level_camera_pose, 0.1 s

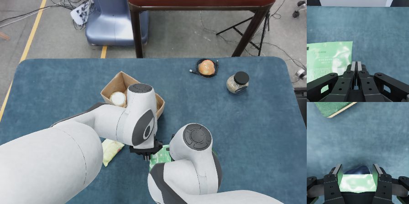R 78 783 102, -7 100 -1, 7 0 -100, 46. L -28 780 100, 3 88 -47, -100 2 -3, 1. Camera 866, 0 92 39, 100 0 0
R520696275493600499507500400046 L493695275503588453400502497001

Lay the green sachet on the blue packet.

R518700276492600500507500400047 L494700275504588453400503497000
